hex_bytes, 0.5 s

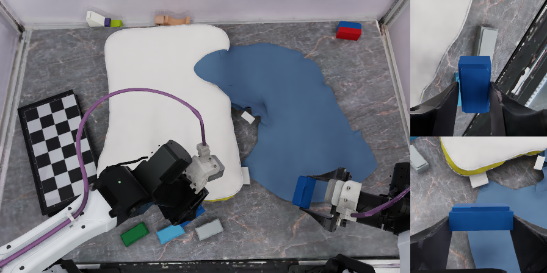R 204 701 125, -85 39 35, 28 -22 93, 63. L -45 761 99, 54 84 1, 51 -32 -80, 31. Camera 884, -1 94 34, 100 1 0

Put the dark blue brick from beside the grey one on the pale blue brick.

800800800800800800BA86687B08D88C771B906FFF
